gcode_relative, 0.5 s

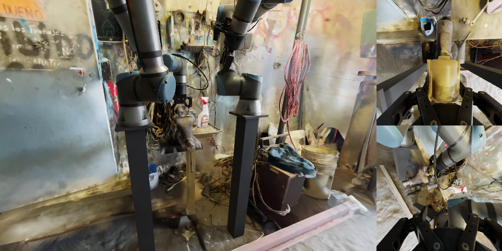R -79 -83 437, 63 -1 -77, 71 -38 59, 88. L 98 72 193, 0 0 -100, -2 -100 0, 74. Camera -775 323 394, 91 -31 -29, -33 -95 0

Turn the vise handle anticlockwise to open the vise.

T1 G91 G1 X-57.8 Y58.7 Z-52.6 A4.7 B-14.1 C-6.4 S87.6
T2 G91 G1 X0.0 Y0.0 Z0.0 A0.0 B0.0 C0.0 S33.7
